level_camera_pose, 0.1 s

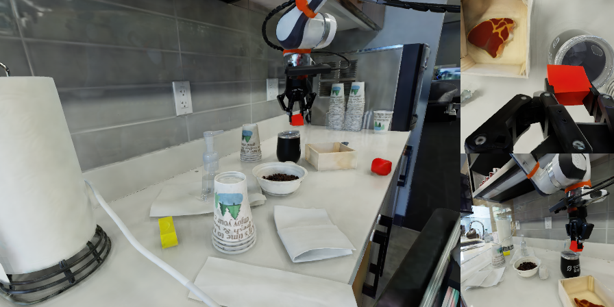R 235 133 819, 1 100 -3, -100 1 -5, 35. Camera 302, -2 30 96, 100 6 0
R559533455501600497400501495035

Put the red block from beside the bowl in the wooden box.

R582535454500600499400500497000
